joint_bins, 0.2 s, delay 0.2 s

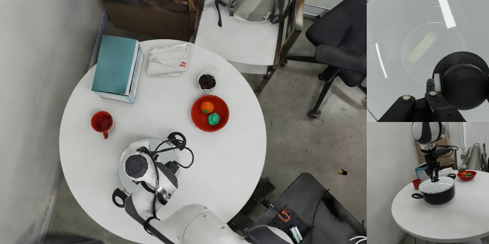R joints 23 40 -13 -104 12 143 -6, 636 125 152, 0 0 -100, -17 98 0, 45. Camera 519 52 1471, 11 -11 -99, -70 -71 0

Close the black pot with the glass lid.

128 128 128 128 128 128 128 16
